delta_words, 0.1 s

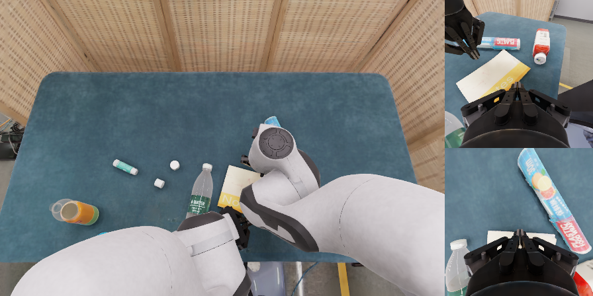R 121 797 240, 4 99 15, 97 0 -22, 1. L 78 799 66, 64 71 29, 42 0 -91, 1. Camera 857, 0 93 36, 100 0 0

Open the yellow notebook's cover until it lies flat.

R down 6 away 2 cw 1 close 1 L near 1 tipaway 0 close 1
